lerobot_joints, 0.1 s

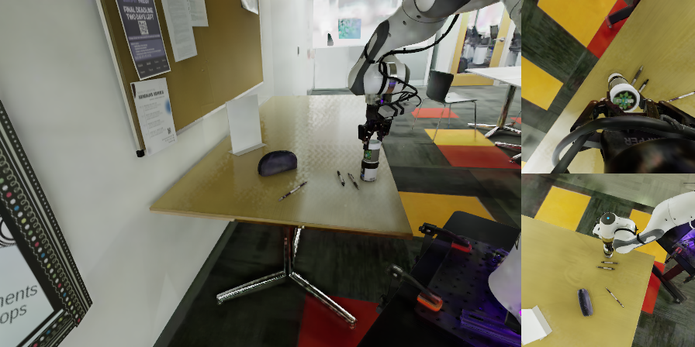R joints -26 40 -17 -97 16 137 -29, 518 -436 145, 0 0 -100, 37 93 0, 61. Camera 82 571 563, 66 -61 -45, -70 -71 -6
{"j1.pos": -25.5, "j2.pos": 40.3, "j3.pos": -16.5, "j4.pos": -97.1, "j5.pos": 15.9, "j6.pos": 136.8, "j7.pos": -29.4, "grip.pos": 67}

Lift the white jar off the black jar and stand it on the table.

{"j1.pos": -25.3, "j2.pos": 39.8, "j3.pos": -16.8, "j4.pos": -97.1, "j5.pos": 15.5, "j6.pos": 136.2, "j7.pos": -29.2, "grip.pos": 23}
